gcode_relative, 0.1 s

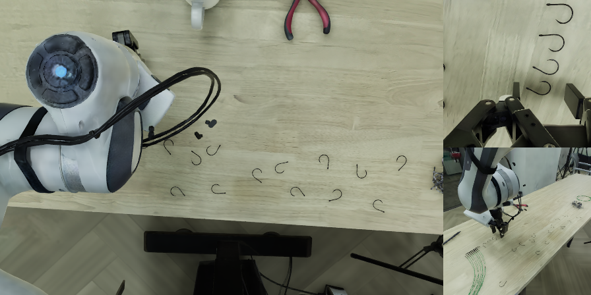R 658 147 21, 0 0 -100, 99 16 0, 54. Camera 645 -10 751, -15 2 -99, 1 -100 -2

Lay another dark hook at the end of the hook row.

G91 G1 X-12.6 Y8.4 Z1.9 A0.0 B0.3 C3.0 S54.1
